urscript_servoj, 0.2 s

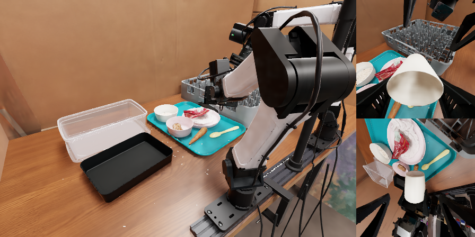R joints 22 98 92 -69 -30 82, 314 -37 227, 5 55 -83, -82 -46 -35, 93. L joints -27 68 30 10 20 10, 293 37 176, 58 -69 -44, -76 -64 1, 73. Camera -173 564 475, 72 -49 -50, -57 -82 -1
servoj([0.3774, 1.7021, 1.6045, -1.2031, -0.5248, 1.4280]) # right
rq_move(1) # right
servoj([-0.4674, 1.1788, 0.5221, 0.1680, 0.3550, 0.1798]) # left
rq_move(54) # left

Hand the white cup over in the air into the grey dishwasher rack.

servoj([-0.4685, 1.1708, 0.5223, 0.1688, 0.3526, 0.1788]) # left
rq_move(166) # left
